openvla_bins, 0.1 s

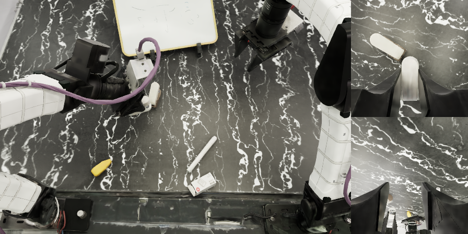R 190 -153 760, -2 44 90, 58 74 -35, 50. L -90 -36 740, 73 7 68, 33 84 -43, 22. Camera 707, 1 -47 -88

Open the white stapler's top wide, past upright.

128 128 128 128 128 128 143 137 124 129 128 127 126 47
